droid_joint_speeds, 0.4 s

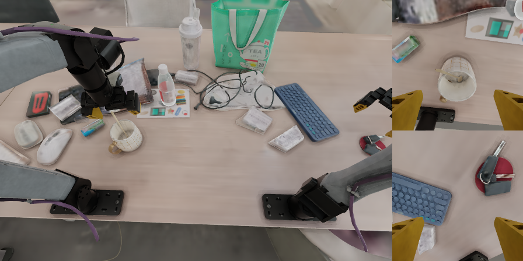R joints -47 102 83 -67 -4 4, 240 -556 118, 10 -2 -99, -77 -63 -7, 93. L joints -18 82 66 -71 -1 -27, 239 237 131, 7 0 -100, 17 -99 1, 93. Camera -70 -8 566, 50 1 -86, 2 -100 1

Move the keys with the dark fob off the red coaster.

[-0.12, 0.32, 0.19, 0.00, 0.05, 0.17, 0.00, 0.00, 0.00, 0.00, 0.00, 0.00, 0.00, 0.00]
